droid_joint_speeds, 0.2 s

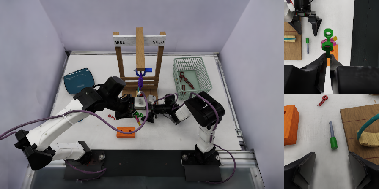R joints 31 111 32 53 -52 -17, 253 -2 31, 7 96 -26, 99 -8 -6, 63. L joints -48 70 74 -58 27 30, 147 55 245, 2 -70 -71, -100 -4 1, 6. Camera -165 14 956, 51 -1 -86, 0 -100 1

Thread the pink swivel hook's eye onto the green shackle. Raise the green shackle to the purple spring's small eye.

[0.01, 0.01, -0.01, 0.02, 0.00, 0.00, 0.22, 0.00, 0.00, 0.00, 0.00, 0.00, 0.00, 1.00]
